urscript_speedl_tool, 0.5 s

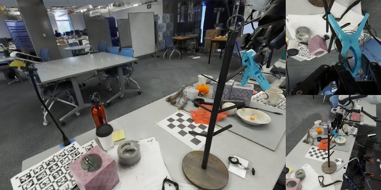R 308 107 413, -58 73 -36, 29 -22 -93, 33. Camera 541, -3 44 90, 100 7 0

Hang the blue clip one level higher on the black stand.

speedl(in_tool([0.002, 0.007, 0.010, -0.01, 0.01, 0.04]), a=5)
rq_move(255)
